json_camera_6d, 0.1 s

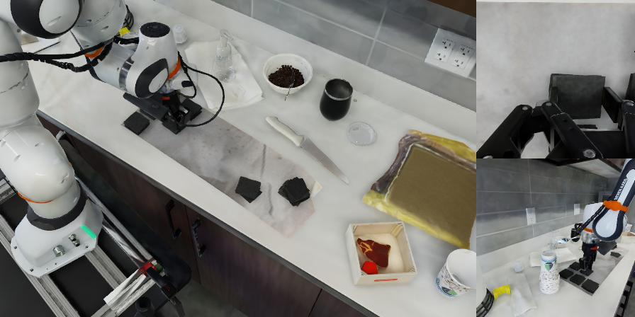R -192 -108 1318, 0 57 82, -80 -50 34, 49. Camera 1043, 0 -57 -82
{"arm": {"position": [-0.192, -0.108, 1.318], "rotation": [-0.606, 0.656, -0.450, -0.795, -0.500, 0.343], "gripper": 0.049}}

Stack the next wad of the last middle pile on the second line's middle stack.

{"arm": {"position": [-0.191, -0.107, 1.318], "rotation": [-0.611, 0.651, -0.450, -0.791, -0.502, 0.349], "gripper": 0.009}}
